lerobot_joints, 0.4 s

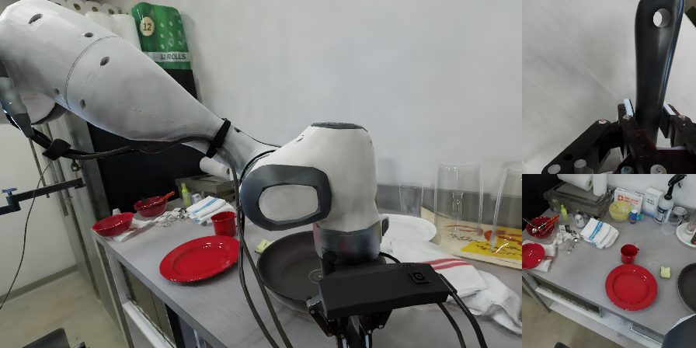R joints -32 33 -12 -98 8 132 -92, 503 -450 60, 1 -1 -100, -72 69 -1, 25. Camera 199 -615 426, 67 71 -22, 70 -70 -14
{"j1.pos": -31.6, "j2.pos": 33.4, "j3.pos": -11.8, "j4.pos": -98.0, "j5.pos": 7.7, "j6.pos": 131.6, "j7.pos": -92.3, "grip.pos": 30}

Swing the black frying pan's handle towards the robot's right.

{"j1.pos": -32.4, "j2.pos": 35.8, "j3.pos": -11.1, "j4.pos": -93.8, "j5.pos": 8.1, "j6.pos": 128.8, "j7.pos": -94.4, "grip.pos": 0}
